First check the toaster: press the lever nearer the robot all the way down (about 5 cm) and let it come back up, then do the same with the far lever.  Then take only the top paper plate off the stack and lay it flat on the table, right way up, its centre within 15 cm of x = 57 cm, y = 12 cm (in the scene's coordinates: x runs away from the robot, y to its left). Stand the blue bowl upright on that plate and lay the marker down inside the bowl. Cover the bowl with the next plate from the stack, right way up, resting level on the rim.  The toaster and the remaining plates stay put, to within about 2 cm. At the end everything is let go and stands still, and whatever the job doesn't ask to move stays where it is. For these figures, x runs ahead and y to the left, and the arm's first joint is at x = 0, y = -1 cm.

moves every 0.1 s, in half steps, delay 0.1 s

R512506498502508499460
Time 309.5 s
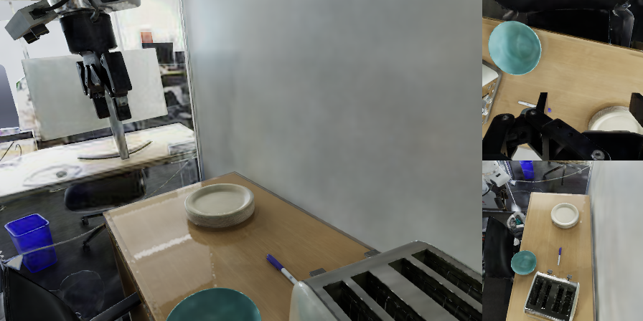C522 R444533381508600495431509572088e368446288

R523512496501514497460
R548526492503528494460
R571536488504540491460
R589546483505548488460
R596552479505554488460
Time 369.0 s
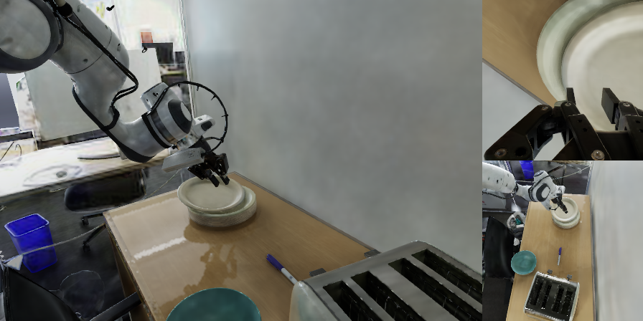C522 R478605466547587516416538538036e414492359

R440474474484496470500
R430478481483496468500
R428480485481494465500
R445484483484496470500
R435492490483494468500
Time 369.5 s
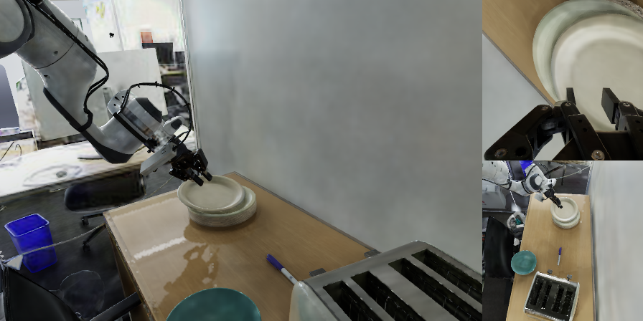C522 R465603467563577509424558529036e401490363

R430498497483492466500
R442502498485494469500
R435514506484494468500
R435520515483492466500
R445520521486492467500
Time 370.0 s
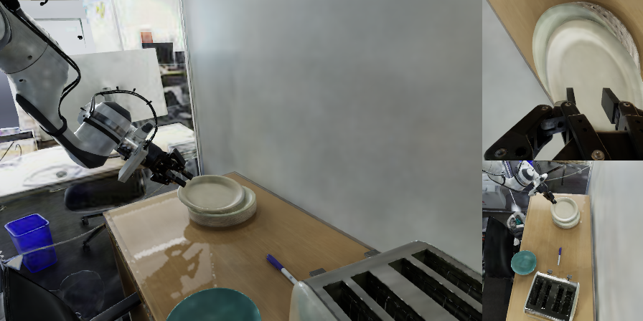C522 R453603468574567505434572519036e390492367

R443524529485492465500
R442524532487492464500
R459520529490494469500
R482526526491494475500
R508532523494494481500
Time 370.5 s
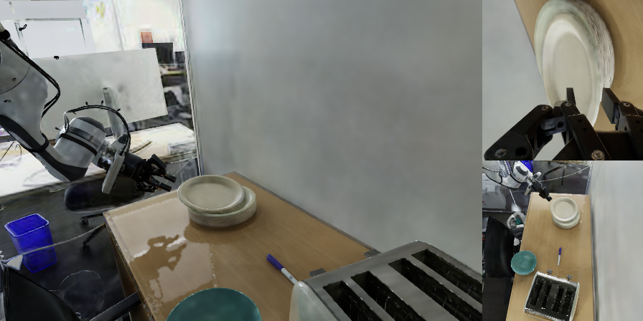C522 R439607472585552504447585509036e379501372

R533534518497496486500
R543532513497498490500
R543526508499498494500
R532518508
R526514506
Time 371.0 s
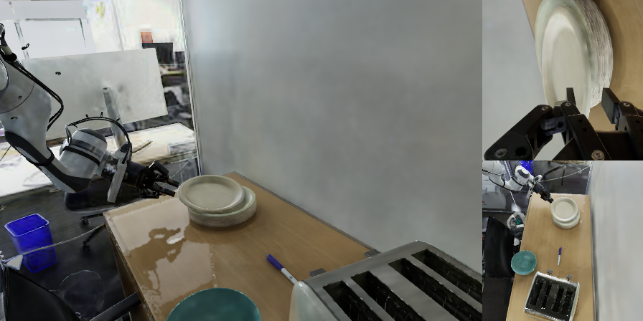C522 R443612474589546503453588506036e378510374

R523514508
R522516506
R522518506
R523520505
R520518507
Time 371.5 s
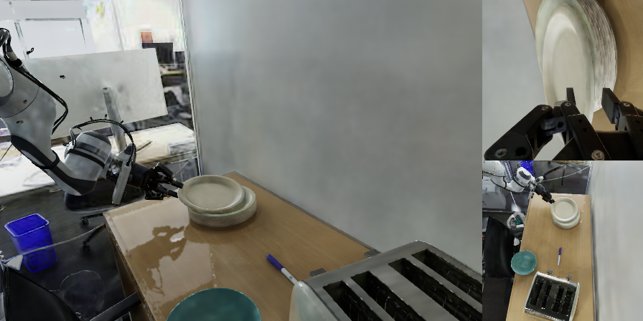C522 R446614474589546503454589507036e379512375

R516516507
R511512508
R509510509
R508508507
R507508505
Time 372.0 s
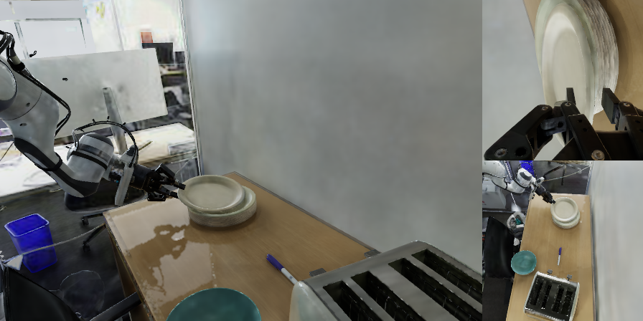C522 R447615474589545504454589507036e380514375

R506508503
R501506502
R498504501
R494502501
R496500500
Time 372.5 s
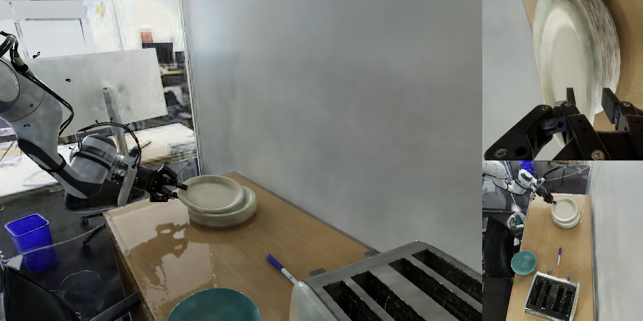C522 R448616475589546505454588506036e381514375

hold
hold
hold
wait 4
R499498498500502500464
R499498498500502500464
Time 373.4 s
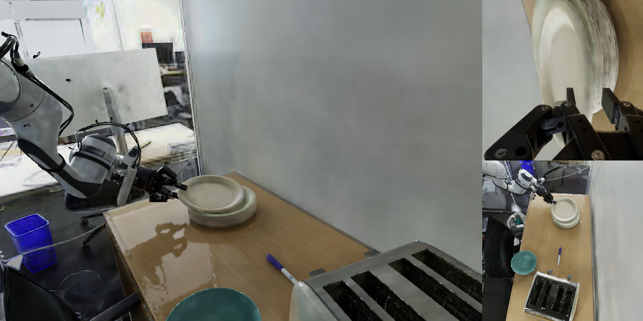C522 R448616475588546505453588506033e381514375

R499498498500502500467
R499498498500502500477
R501498497500502500486
R500500496500502500492
R500500496500502500492
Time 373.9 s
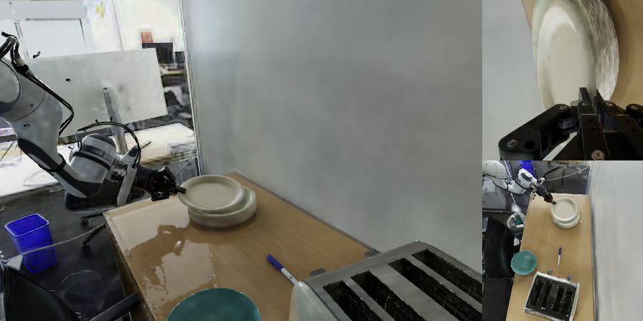C522 R448616475589546505453588506008e381514375

R498500496500500500492
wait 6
R496486497
R496470497
R495456498
R494442497
R494452494
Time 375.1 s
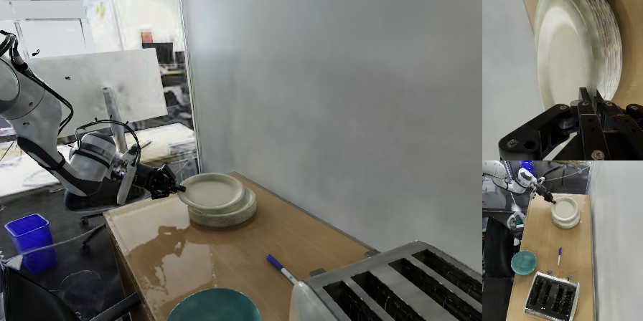C522 R448613476589546505454588507008e381513375

R494464489
R495480487
R495488487
R496492489
R497490490
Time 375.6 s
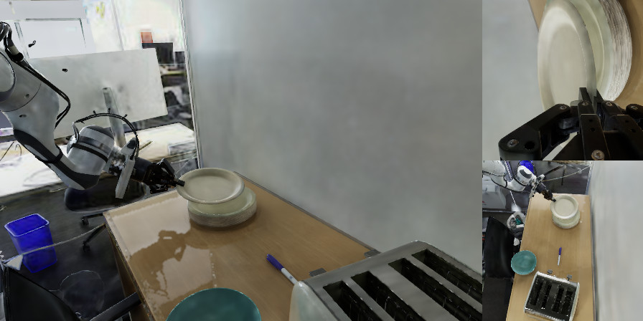C522 R448609476588547505453588507008e381510374

R498490492
R499490494
R501492497
R502496499
hold
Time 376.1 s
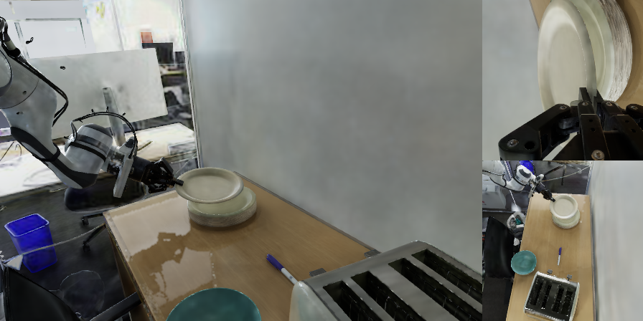C522 R447608475588546505453588506008e381508374

hold
hold
hold
hold
hold
hold
hold
hold
hold
R499502503
R499502503
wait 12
R493480492
R487460484498502501492
R484458454
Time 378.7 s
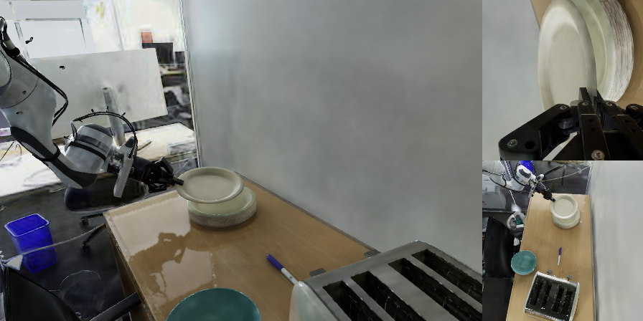C522 R447608475589546505454588506008e380507373

R484460422496506502492
R487466389495506503492
R489474372495508503492
R488478363495506503492
R488480363495506503492
